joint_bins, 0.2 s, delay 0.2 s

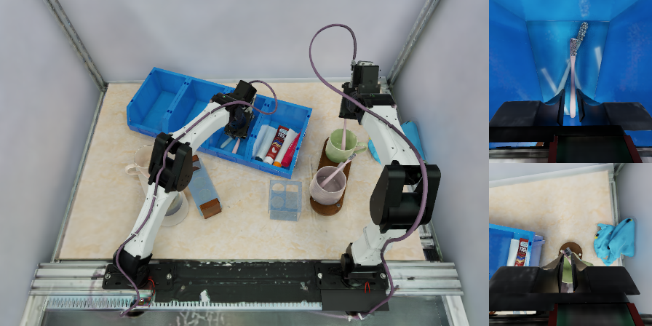R joints 0 98 85 -32 7 6, 458 -323 183, 69 -12 -72, -16 -99 1, 17. L joints -31 146 132 -52 -6 -12, 480 20 22, 38 -11 -92, -32 -95 -2, 24. Camera -159 -26 964, 49 2 -87, 0 -100 -3

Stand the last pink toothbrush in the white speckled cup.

128 128 128 128 128 128 93 128 129 129 128 128 128 73
